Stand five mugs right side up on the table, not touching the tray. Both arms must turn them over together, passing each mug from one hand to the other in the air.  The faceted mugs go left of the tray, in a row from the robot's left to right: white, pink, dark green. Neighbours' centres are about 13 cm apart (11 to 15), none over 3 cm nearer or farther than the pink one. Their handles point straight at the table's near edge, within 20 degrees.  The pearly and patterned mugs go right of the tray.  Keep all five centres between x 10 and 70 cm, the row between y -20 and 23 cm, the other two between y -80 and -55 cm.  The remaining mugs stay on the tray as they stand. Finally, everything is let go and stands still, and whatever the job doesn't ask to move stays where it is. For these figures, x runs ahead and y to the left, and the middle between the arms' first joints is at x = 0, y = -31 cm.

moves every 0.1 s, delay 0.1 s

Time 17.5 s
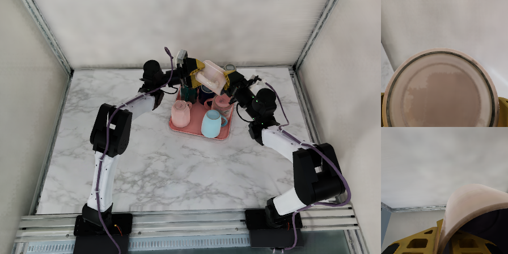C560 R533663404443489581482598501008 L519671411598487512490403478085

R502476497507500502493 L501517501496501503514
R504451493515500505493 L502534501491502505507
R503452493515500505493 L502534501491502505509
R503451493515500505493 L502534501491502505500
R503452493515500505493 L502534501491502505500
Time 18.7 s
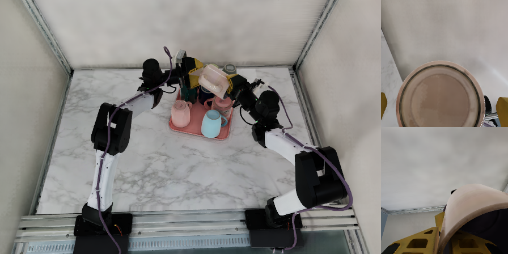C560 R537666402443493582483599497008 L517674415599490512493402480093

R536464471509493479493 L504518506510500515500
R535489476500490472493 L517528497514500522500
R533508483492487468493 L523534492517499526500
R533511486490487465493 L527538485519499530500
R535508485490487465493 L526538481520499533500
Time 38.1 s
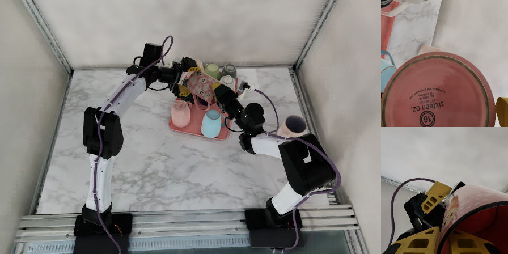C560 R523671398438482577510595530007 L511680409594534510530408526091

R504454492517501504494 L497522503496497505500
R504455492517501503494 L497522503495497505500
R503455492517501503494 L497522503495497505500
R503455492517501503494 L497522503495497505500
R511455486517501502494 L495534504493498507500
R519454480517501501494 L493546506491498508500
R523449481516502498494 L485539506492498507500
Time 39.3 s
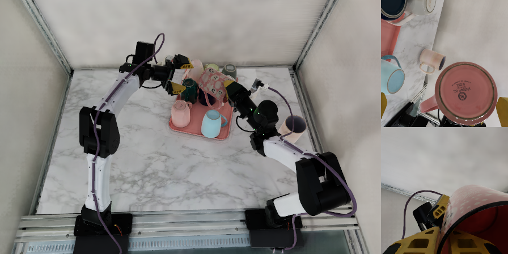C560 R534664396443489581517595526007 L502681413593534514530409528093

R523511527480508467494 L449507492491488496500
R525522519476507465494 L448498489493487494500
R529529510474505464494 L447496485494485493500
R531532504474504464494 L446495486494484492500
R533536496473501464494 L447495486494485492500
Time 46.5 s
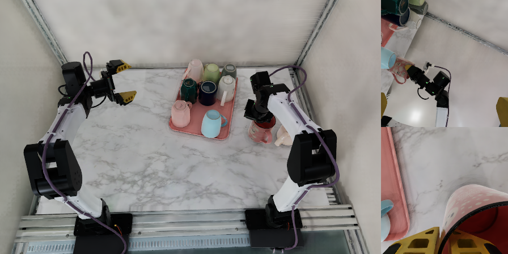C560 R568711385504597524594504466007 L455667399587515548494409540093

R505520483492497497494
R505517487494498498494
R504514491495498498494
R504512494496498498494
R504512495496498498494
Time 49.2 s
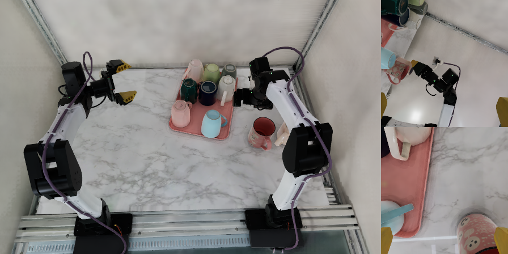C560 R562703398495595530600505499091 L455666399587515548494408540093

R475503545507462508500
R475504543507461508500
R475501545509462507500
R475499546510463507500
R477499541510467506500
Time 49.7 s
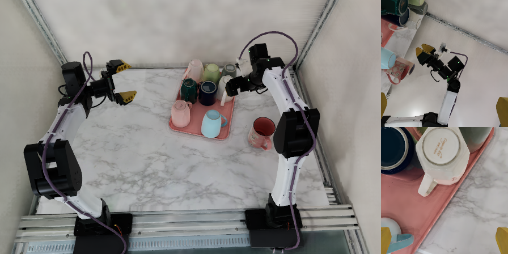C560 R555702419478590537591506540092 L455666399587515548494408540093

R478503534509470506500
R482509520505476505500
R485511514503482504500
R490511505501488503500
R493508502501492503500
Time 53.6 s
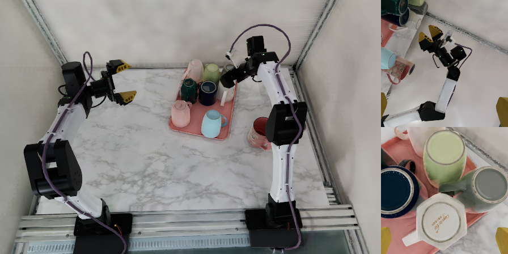C560 R548704436462581544574498567092 L455666399587515548494408540093

R480544501496496506500
R482543501496497505500
R483535500496497505500
R483528500497498505500
R485521497497498505500
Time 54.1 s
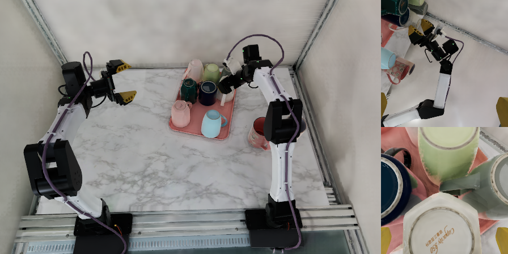C560 R546716437461582542573499568092 L455666399587515548494408540093

R486517495496498505500
R496513497497499502500
R504509499498500500500
R504509499
R502509498
R500509498
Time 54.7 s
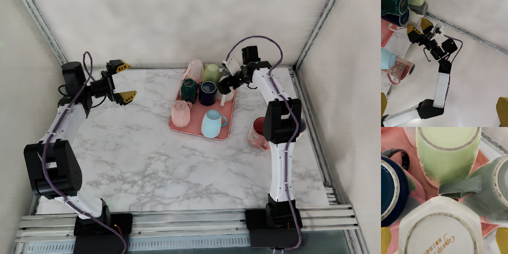C560 R546717438461581543573499568092 L455666399587515548494408540093

R500509498
R499509498
R499509498
R499509498
R499509498
R499509498
R499509498
R499509498
R499509498
R499509498
R499508498
R499507498
R499503498
R499501498
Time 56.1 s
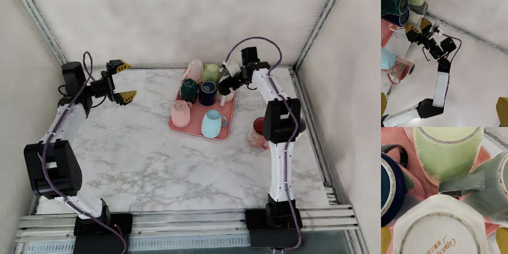C560 R546719438461582542573500568092 L455666399587515548494408540093

R499501498
R499501498
R499501498
R499501498
R499501498
R499501498
R500501498
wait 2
R500501499499500500460
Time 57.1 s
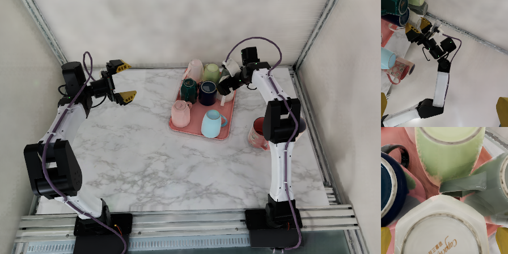C560 R545719438461582542573500569092 L455666399587515548494408540093

R500501499499500500460
R501501499499501500460
R501501499499501500460
R501501499499501500460
R501501499499501500460
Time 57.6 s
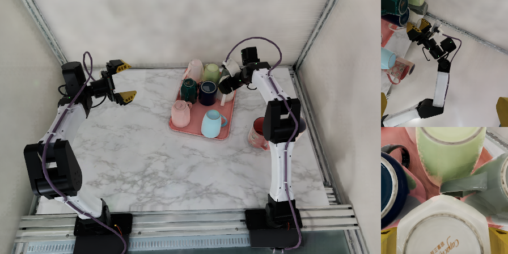C560 R545719438460582542573500569072 L455666399587515548494408540093

R507471504506501501490 L500498500
R512441510513500501490 L500497500
R514429506514500502490 L500497500
R515417502514500502490
R516396496516502504490
R518376491518503506490
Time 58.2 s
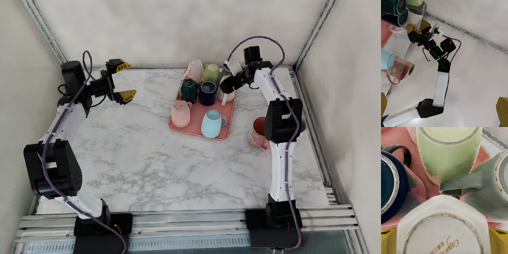C560 R547716437458581541572502570072 L455666399587515548494408539093

R514370489520504511490
R504372489521503516490
R476387487518500524490
R453404485513497530490
R441422487508498536490 L500501499500500500460
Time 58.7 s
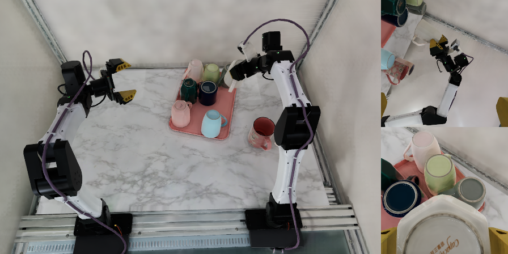C560 R552688434451570552576504565072 L455665399587515548494408539093

R433432489505498540490 L500501499500500500460
R431432489504498543490 L500501499500500500474
R434425488506498545490 L500501499500500500494
R438415487507498545490
R440406484509498546490
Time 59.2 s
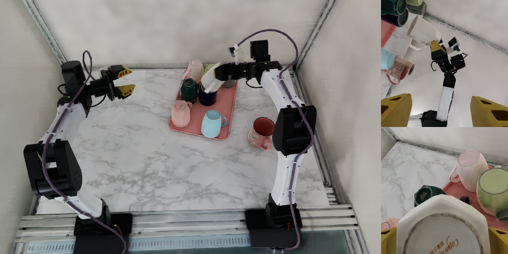C560 R532689428429553545569545556072 L455665399587515548494408539049

R441401481509496547490 L508493495503502500500
R442400476509495547490 L516484490506503500500
R444414476505495546490 L517487492505502500500
R448428477502496545490 L519490494504501500500
R451429472501495545490 L516494497503500500500
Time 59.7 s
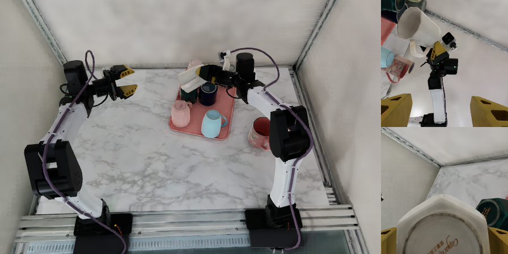C560 R511686422413523543542580543072 L458665399587515546495408539049

R454429468501493545490 L514498498
R460435470501493540490 L513501499501498500500
R468443472501494536490 L513503500
R479449478502496528490 L511504501500498500500
R488453485504499523490 L508504501
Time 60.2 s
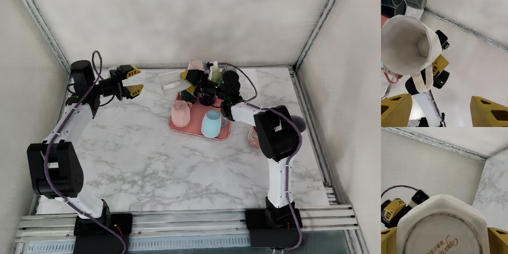C560 R494681411406495534505596528072 L463665399587515546495409540049

R496454491507501517490 L505504501
R500456496510503514490 L503504500
R501459497511504511490 L503504500
R501462497511504510490 L503504499
R501464497510504509490 L503504499
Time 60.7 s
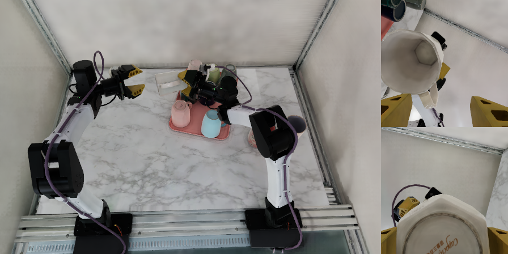C560 R491678408406487532494597523072 L464665399587515547495409540049

R500465497510504508490 L503504499
R500466497510504508490 L503504499
R500466497510504508490 L503504499
R500466497510504508490 L503504499
R500466497510504508490 L503504499
R500465497510504508490 L503502499
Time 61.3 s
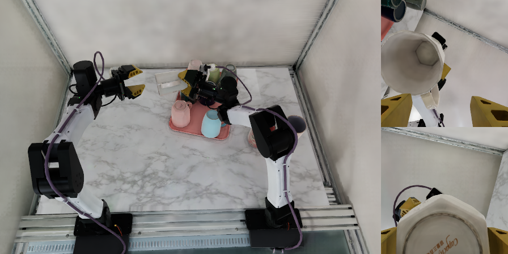C560 R492678408406486532494597523072 L464666399587515547495408540049

R501467497510503507490 L503500499
R502470497510502506490
R503472497509502505490
R503472497509502505490
R503473497509502505490
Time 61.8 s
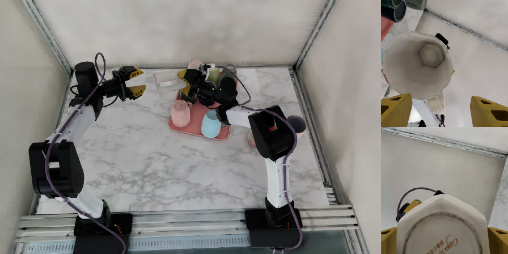C560 R491676408407484534492597525072 L465667399587515547495408540049

R502473497509501505490
R502473497509501505490
R502473497509501505490
R502474497508501505490
R502474497508501505490
R502474497508501505490
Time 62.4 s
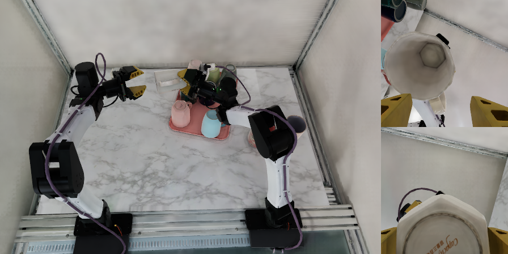C560 R491676408407484534492597525072 L465667399587515547494408540049

R502474497509501504490
R502474497509502504490
R502475497508501504490
R502476497508501504490
R502477497508501504490
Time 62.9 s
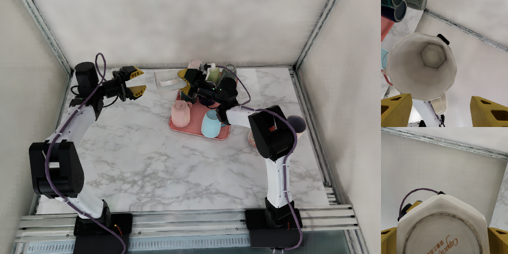C560 R491675408408483534491596525072 L465667399587515547494408540049

R502477497508501504490
R502478497507501504490
R502478498507501503490
R502479498506501503490
R502479498506501503490
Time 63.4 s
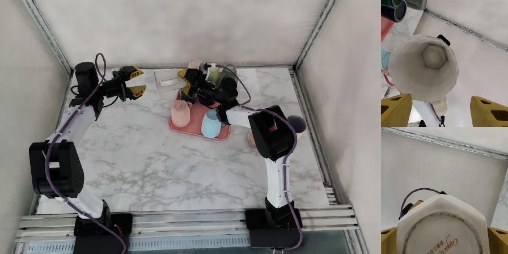C560 R491675408408482534491596526072 L465667399587515547494408540049

R502479498506501503490 L503502508497499500500
R502479498506501503490 L507505516494499499500
R501488498504501502490 L517504523492498498500
R500498499501500500490 L524503530490498497500
L528508530491498498500
L528510529493498499500
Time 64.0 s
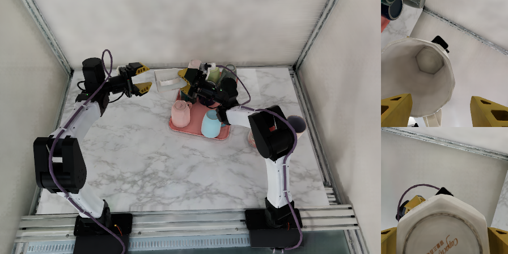C560 R491674408408481534491596527072 L471666403587516546493410544049

R500498499 L520510525496497500500
R500498499 L514509521498497500500
R500498499 L506506517499497500500
L501503515
L499499509501498500460
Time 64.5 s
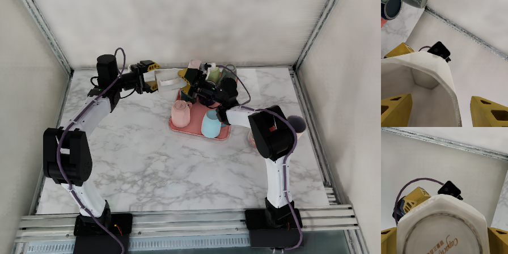C560 R491674408408481534491596527072 L479668408587518546492413548049

L499496504501499499460
L499497504501499499472
R500495500 L500502501498501500493
R500496500 L500503501498501500494
R500496500 L500502501498501500494
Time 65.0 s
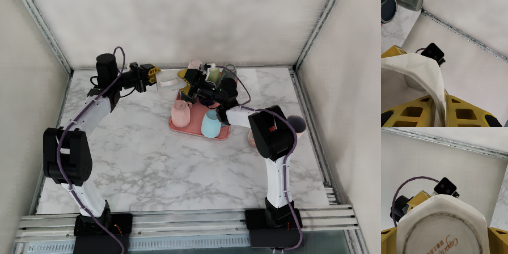C560 R491675408407482533491596526072 L478667409586516548491411546007

R500496500 L500503501
R500496500 L500503501
R500496500 L500502501
R500496500 L500502501
R500496500 L500502501
R500496500 L500503501
R501496500 L500502501
R501496500 L500503501
R500496500 L500502501
R500496500 L500502501
R500496500 L500502501
R500496500 L500502501
R501496500 L500502501
R501496500 L500502501
R500496500 L500502501
R500496500 L500502501
R501497500 L500503501
R501497500 L500503501
R501497500 L500503501
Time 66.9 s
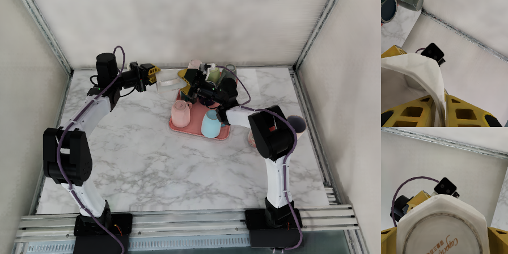C560 R491675408408482534491596526072 L478667409586517548492411546007

R500497500 L500503501
R500497500 L500504501
R499512500497499498520 L500491499503501498494
R498527501493499495520 L501479498507502497494
R498526501493499496520 L501479498507502497494
R497530502491498495500 L501478499508502497494
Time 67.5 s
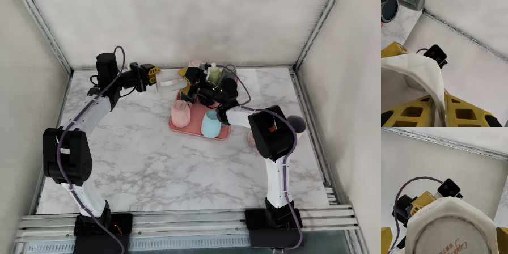C560 R491674408408480534490595528091 L478667409586517548492412547007

R497530502490498495500 L501478499508501498494
R497531502490498495500 L501478499509501498494
R497531502490498494500 L501478499509501498494
R507524503492498494500 L491471495511502498494
R517517505494499493500 L481464490513502499494
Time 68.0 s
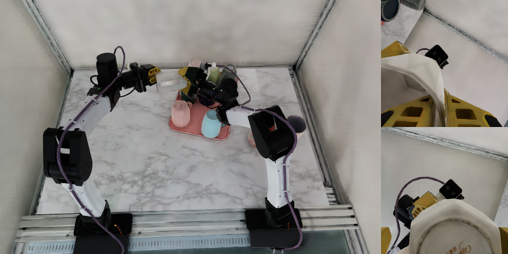C560 R491673408408480534490595529092 L478667409586518547492413548007

R524519505493498491500 L472469487515503503494
R529523504493498489500 L462472486517503507494
R529524502493498484500 L452489489517502515494
R524529500493497479500 L446506493517503521494
R508544492490496471500 L446510489519506527494
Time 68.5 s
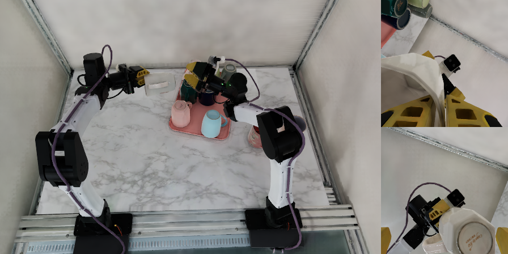C560 R500667410408480535495592538093 L466669407585524548499412547007

R495557487488496465500 L448514484519509531494
R491565484486497460500 L450521481518512533494
R493567482486497457500 L450530480515513535494
R494569478486498456500 L449535478512514537494
R498572476486499454500 L448535476511515538494
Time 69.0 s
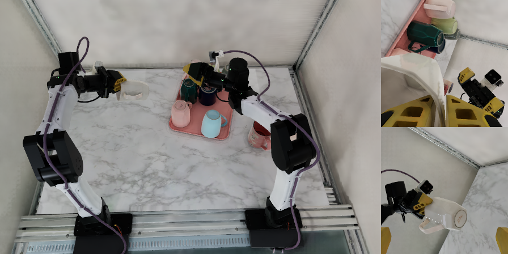C560 R499668408407509537526585545093 L444676403574547548535412532007

R502583475484500452500 L449529468511517539494
R504593474482500450500 L450525463510518539494
R508590472482500450500 L449524463509520539494
R511586471483500451500 L448521464508521539494
R513587471483500450500 L447519462507522538494
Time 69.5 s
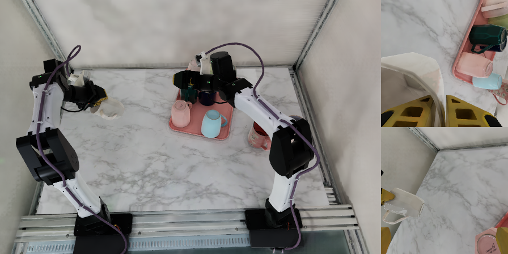C560 R495676405423546543563561547093 L424690393553575540575436519007

R515589470482501450500 L447518460505523538494
R517586471483502450500 L447518460504524538494
R519581471485503451500 L447518462503526539494
R520577475486504456500 L452520465501525535494
R521575478487504460500 L455521466500524532494
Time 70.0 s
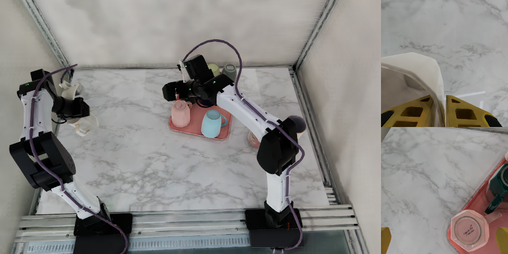C560 R491686401452572549585525546093 L405700380527591531596473497007

R522574483486504467500 L464519474500520526494
R522572485486504472500 L470516482501517522494
R521563487486504479500 L479510493503512516494
R518555487487503484500 L485506498504509512494
R516549485486501487500 L488500500505505509494
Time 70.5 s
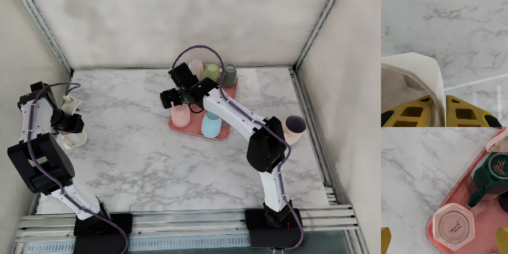C560 R492694401471579555591505541093 L397710371513597520597491479007

R514549484485501488500 L490497500504504508494
R513549483485500489500 L491495499504503507494
R513549483485500489500 L492495499504502506494
R512549482484500489500 L492495499504502506494
R512549482484500489500 L492495498503502506494
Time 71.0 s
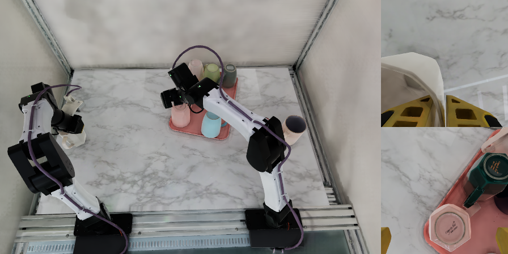C560 R492694402473579556591503540093 L396711372511597521597494477007

R512549482484500489500 L493495498503502506494
R512549482484500489500 L493495498503502505494
R512549482484500489500 L493495498503502505494
R512545482485500490500 L493495498503502505494
R512535482487500491500 L493495498503502505494
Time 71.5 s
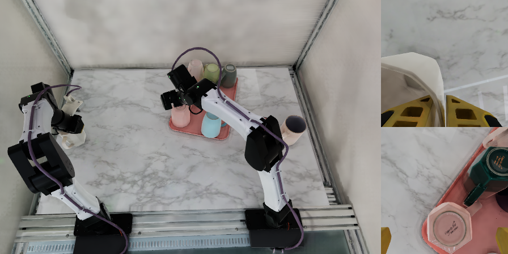C560 R492699402475581553592502540093 L396711372511597521597494477007

R511523484490500494500 L493495498503502505494
R510517485491500495500 L493495498503501505494
R510516485491500495500 L494494499503500504494
R510516485491500495500 L496496500502500503494
R510516485492500495500 L497498501
